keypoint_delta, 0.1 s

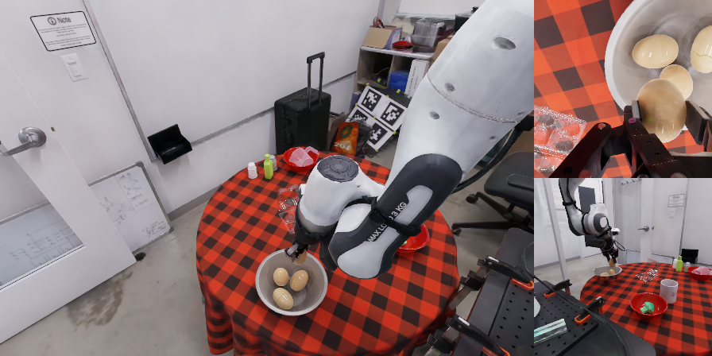R 46 616 435, -17 97 18, -72 0 -69, 45. Camera 760, -4 63 78, 100 7 0

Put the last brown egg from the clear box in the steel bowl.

R505497465468499472528500525
